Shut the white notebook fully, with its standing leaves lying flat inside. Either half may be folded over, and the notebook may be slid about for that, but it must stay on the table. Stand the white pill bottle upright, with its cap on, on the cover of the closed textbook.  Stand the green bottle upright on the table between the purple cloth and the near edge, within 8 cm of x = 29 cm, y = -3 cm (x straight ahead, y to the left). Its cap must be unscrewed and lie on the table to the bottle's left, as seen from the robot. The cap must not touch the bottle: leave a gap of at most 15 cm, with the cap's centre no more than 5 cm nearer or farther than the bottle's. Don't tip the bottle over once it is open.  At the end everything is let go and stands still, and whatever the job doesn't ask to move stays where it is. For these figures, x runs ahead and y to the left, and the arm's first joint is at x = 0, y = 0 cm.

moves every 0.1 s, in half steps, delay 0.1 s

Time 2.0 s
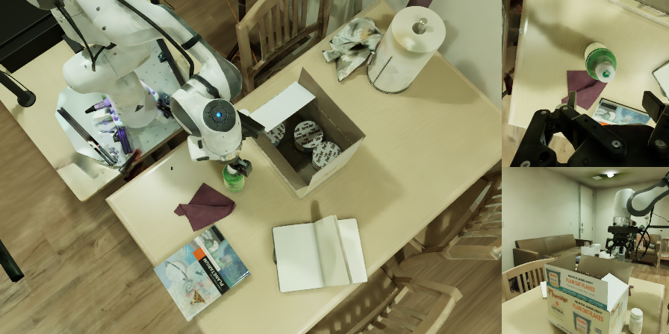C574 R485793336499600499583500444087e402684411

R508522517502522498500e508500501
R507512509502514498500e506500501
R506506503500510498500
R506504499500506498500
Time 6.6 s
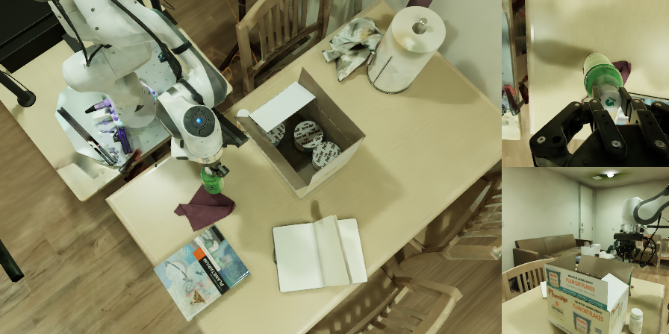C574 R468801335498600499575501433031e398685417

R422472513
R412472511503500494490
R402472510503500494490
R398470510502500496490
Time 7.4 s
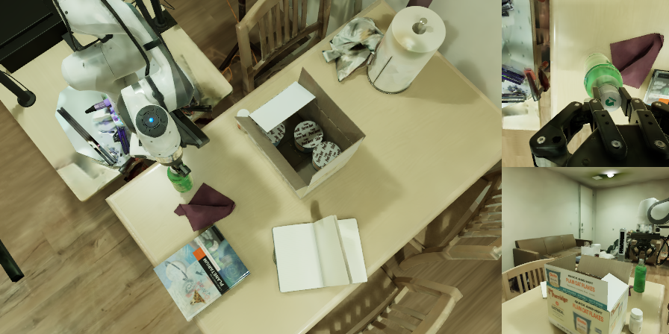C574 R443801336498600500571501430031e389689432

R442510509500498496490
R467516508
R485518504501496494490
R498514498499494494490
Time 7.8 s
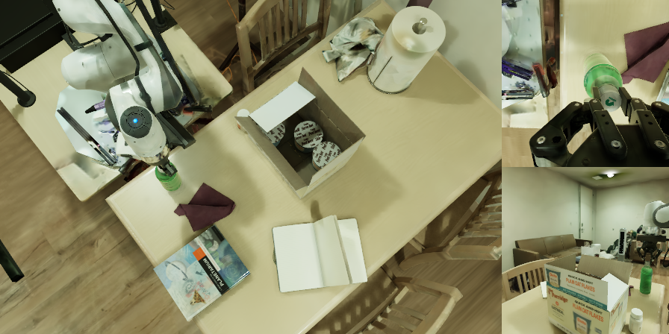C574 R435805337497600501570502429031e388691435

R503510492499494494490
R502508496501494494490
R500516502504496497490
R500520504504496497490
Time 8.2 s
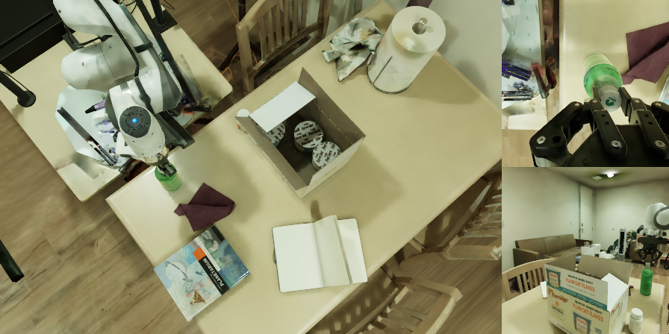C574 R435806337498600500570501429031e388691435

R497524508506496497490
R497530510506496499490
R494534513508496499490
R492540517508496499490
R492540517510496499490
R494540517510496499490
R494540517510496499490
R494540517510494499490
R494540517510494499490
R494540517510496499490
R494540517510496499490
R494540517510496499490
R494540517508496499490
R494540517510478499490
R494540517510462499490
R494540517510428497490
R498540518510398497490
R500540520512376497490
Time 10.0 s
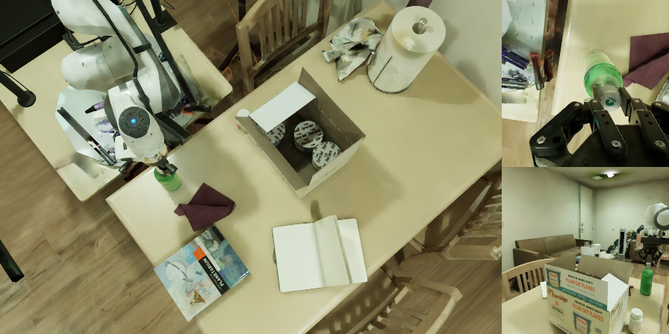C574 R434806337497600499587502451031e386691434

R499540522512364497490
R502532518510384497490
R504526515508408497490
R504526515508394497490
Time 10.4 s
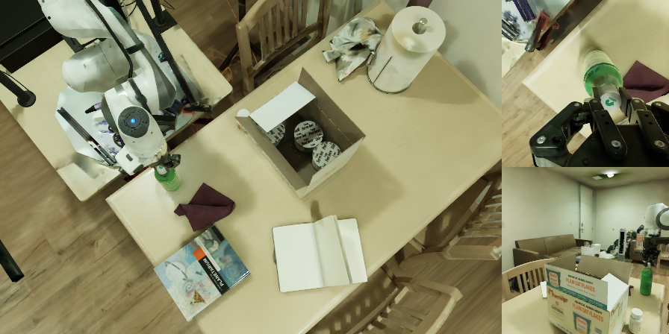C574 R434806337498600499600502508031e380691431

R502526514510372497490
R505520511508384497490
R507512507506406497490
R509504505504424497490
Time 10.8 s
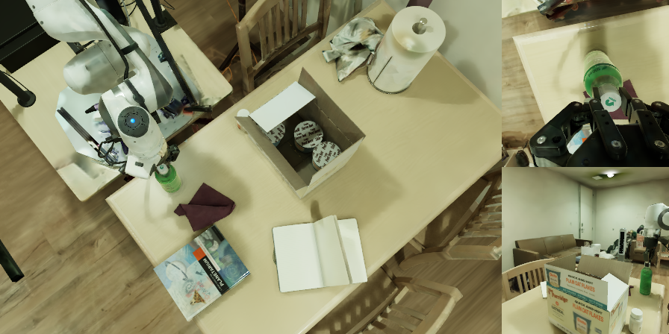C574 R434806336498600498581503559031e375691428

R511498505504432497490
R509486505504442497490
R507476505504452497490
R505464505506466497490
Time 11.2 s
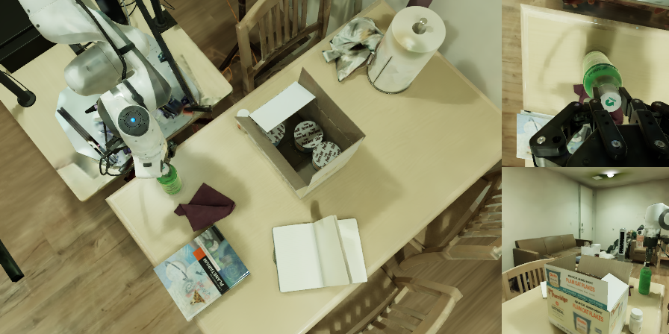C574 R435806336499600498561503579031e373692427

R503450506506476499490
R503454504506484499490
R503464504504488498490
R502476504504490498490
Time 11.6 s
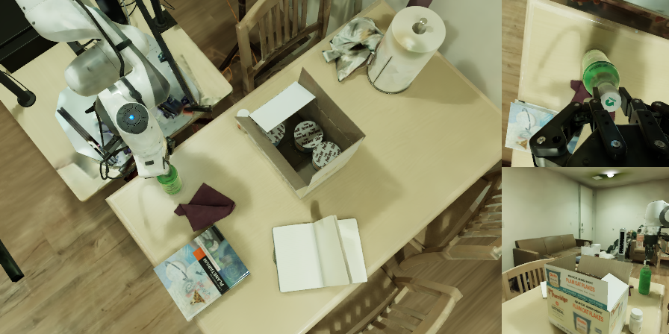C574 R436802336499600497555503584031e370693428

R501482506506492499490
R501484506506494499490
R501486506506494499490
R502486504506494499490
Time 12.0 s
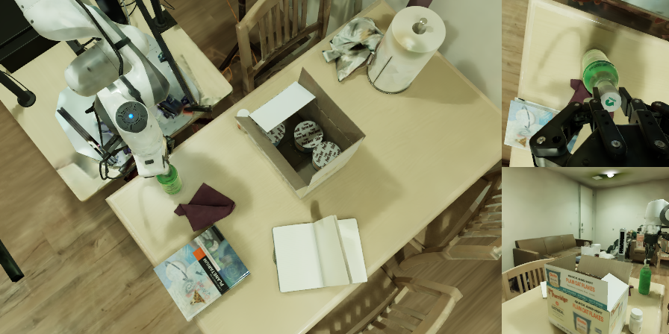C574 R436801336499600498553502585031e369693428

R502490502
R502494502
hold
hold
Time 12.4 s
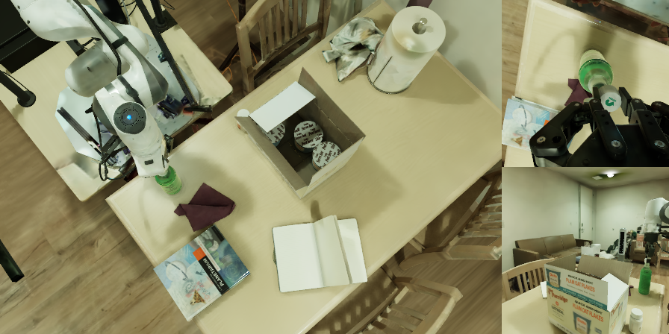C574 R436799337499600500551500586031e368694428

hold
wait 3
R521500511500506500490
R542500521502512502490
R565498532502518504490
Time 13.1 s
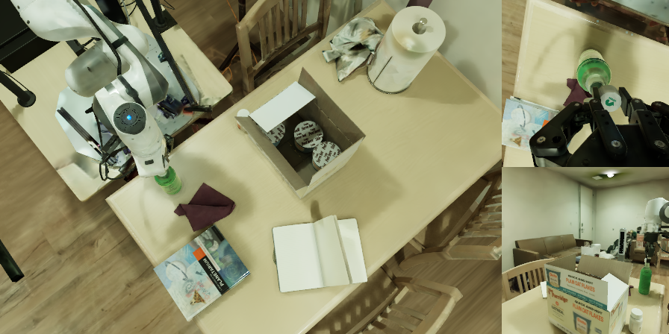C574 R438799338501600501552499585031e369693427

R580498540501522508490
R578500538501522510490
R578508538503524512490
R580514536503528512490
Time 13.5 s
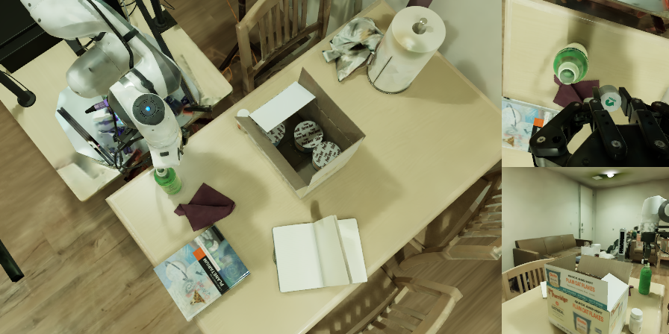C574 R449799345499600502559499581031e371691424

R580520536503530512490
R571544529502530514490
R562566522503530512490
R555582515501530512490
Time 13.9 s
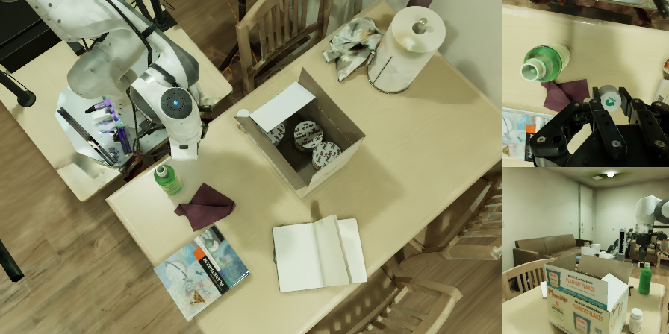C574 R459802351495600505568500573031e379688418

R540596505501528510490
R526604499501524508490
R519606496499522506490
R513610495499522506490
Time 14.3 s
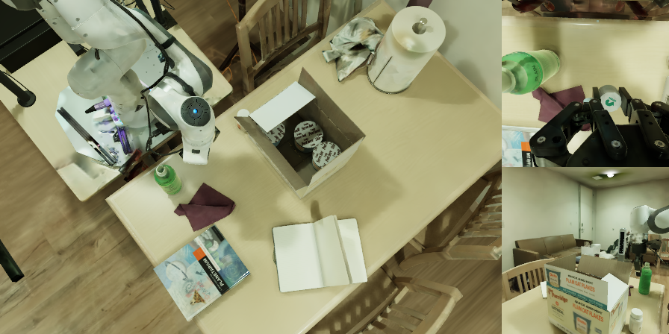C574 R463815352491599507575502566031e390685410

R508614497499522506490
R504604498499520506490
R502606498499520506490
R502606498498520504490
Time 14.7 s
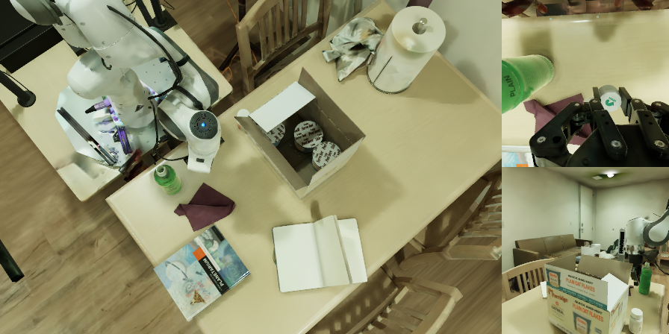C574 R463828352489599509580504560031e402684401

R504584498498518504490
R504578500498516502490
R504570498498514502490
R506560497498510500490
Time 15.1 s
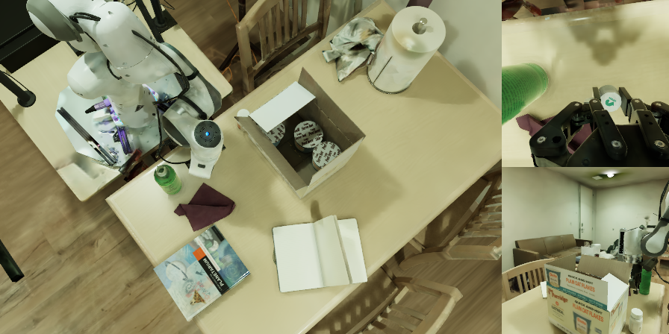C574 R463840352487599510583505555031e412685393

R508556497498508500490
R508550497498508500490
R510544497496508500490
R508534499496506500490
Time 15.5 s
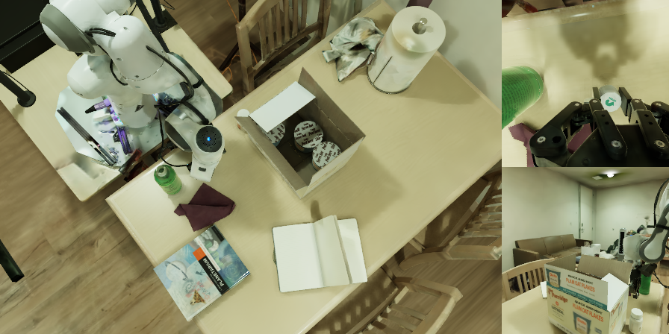C574 R463846352487598511584506554031e418687388

R508530499496506498490
R508528499496504498490
R506528499496506498490
R506528499496506498490
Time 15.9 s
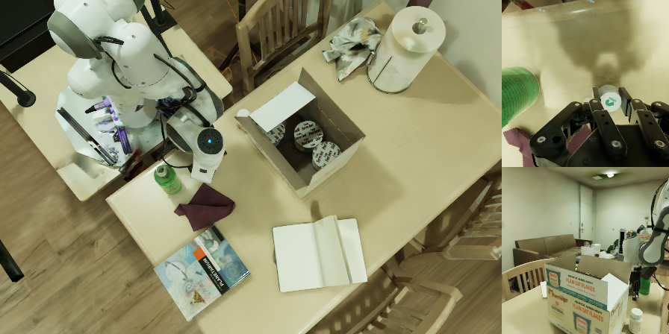C574 R463849352487599511584506554031e421689386

R506528499496504498490
R506524499
R506518501498504500519
R506512501498504500519
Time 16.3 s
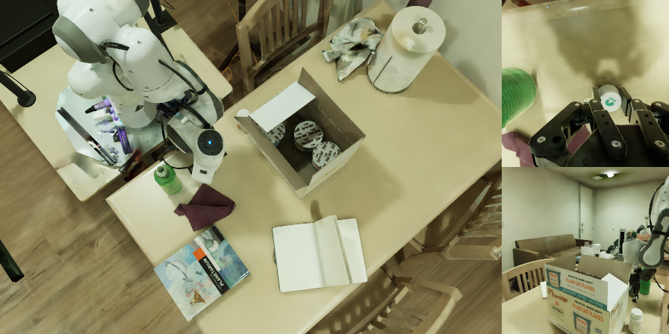C574 R463851352487598511584506553031e423689384

R508510499496504498519
R506508501496504498512
R504508500
R502508502
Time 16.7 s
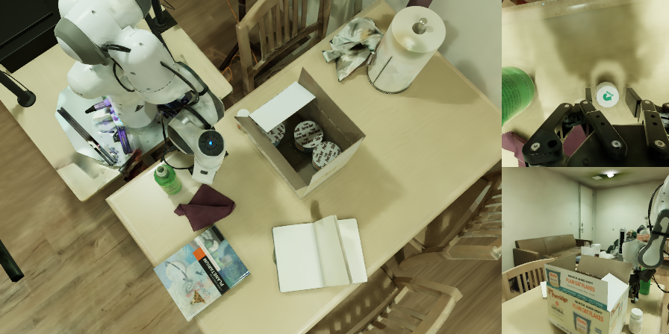C574 R464852352487599511585505553049e424690384

R500506502
R498504502
hold
R496498502
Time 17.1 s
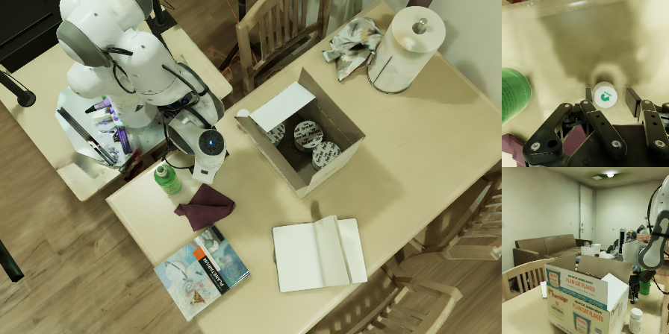C574 R464853352488599510585506552049e425690383

R496498502
R496498502
R498496500
R498496500
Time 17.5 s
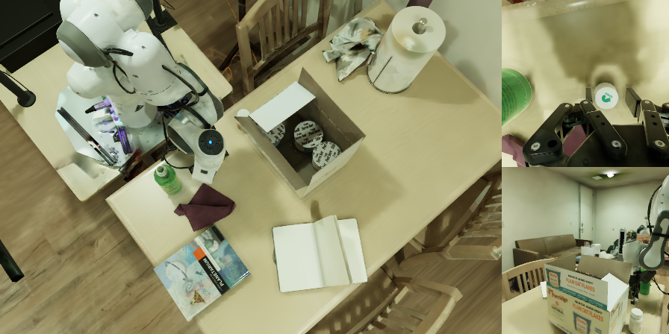C574 R464853352488599510585506552049e425690383

R500496500
R500496500
R500496500
R500496500
R500496500
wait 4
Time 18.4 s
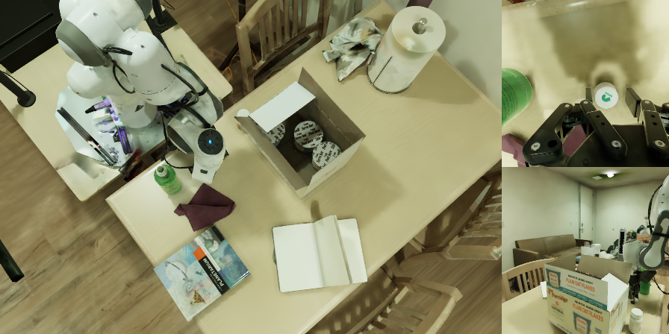C574 R464853352488599509585506552049e424690383

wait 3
R496476503
R491454509
R487414525
R483382538
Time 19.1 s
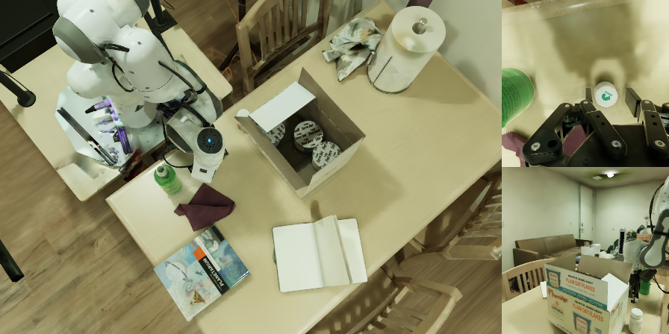C574 R463849352488599509585506552049e419688388

R492368569500502500510
R500364597498504498510
R507372622498504496515
R512380632498504496508
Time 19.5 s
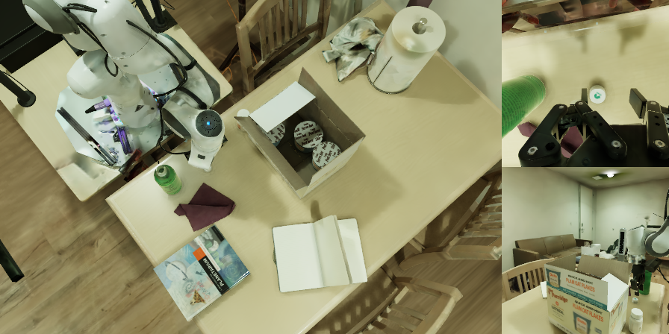C574 R464831362487599508585507552061e403684403

R517402623495506493515
R523422608493506493508
R526436598491508491506
R519458573497506494500
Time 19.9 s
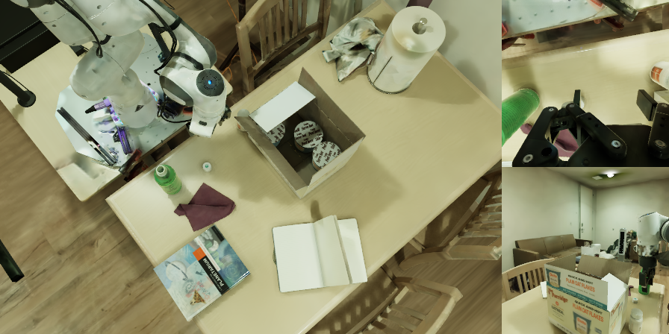C574 R467818377490599503586507550076e385686417

R532472570491510491505
R544482572487514488505
R553490575485514488500
R568504571478516483500
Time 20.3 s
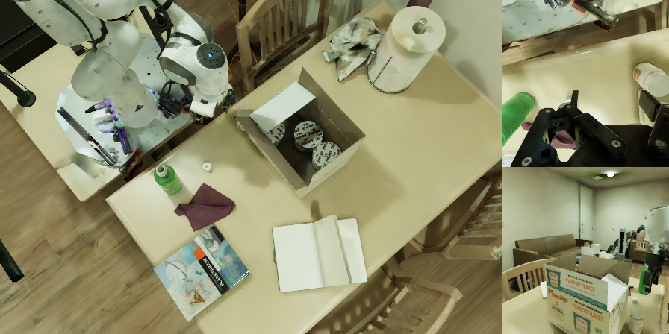C574 R472814386494600495589508544081e379688422

R579516566474518479500
R568520553480516483500
R563526546482514486505
R562528534483514488505
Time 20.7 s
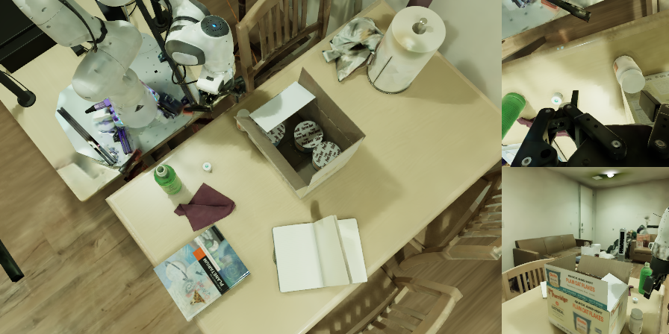C574 R480815393503598480593504536082e380689426

R563528532485512488500
R551522530493508493500
R549522530497506496500
R547520528498506496500
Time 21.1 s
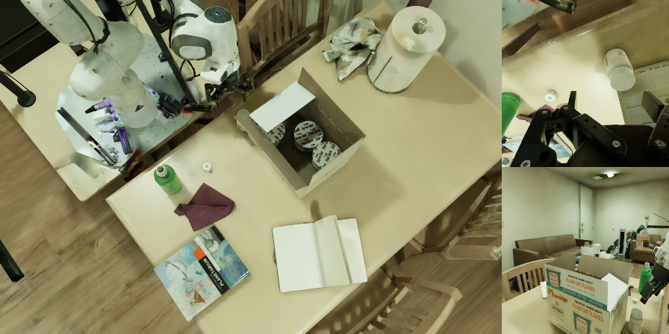C574 R485818394507595470595503531086e385689429

R547520528498504496500
R543520527500504496500
R539518529
R535520526504502497500
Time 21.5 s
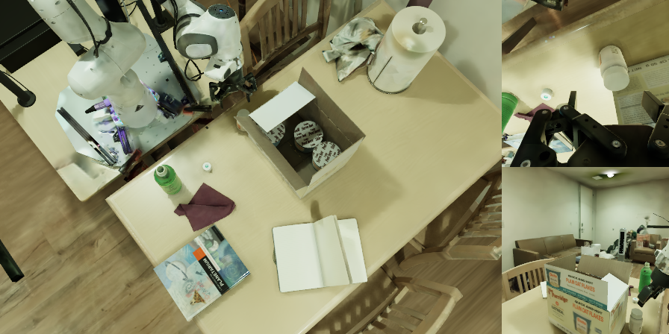C574 R488820395508593465596502528086e390689431

R532520522506502499500
R530524522506500499500
R528520521508500499500
R527514523508500499500
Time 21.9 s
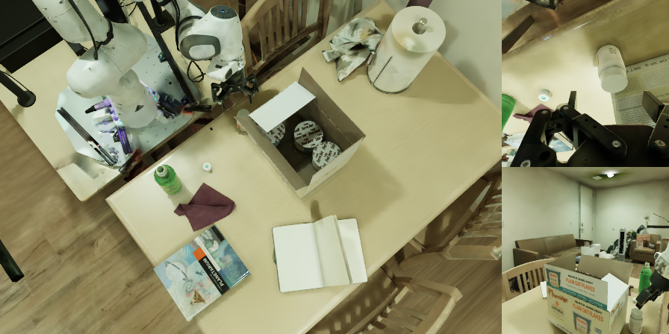C574 R489823395509593464596501527086e394689431

R525510525508500499500
R525506525508498499500
R523504525508498499500
R523504525508498499500
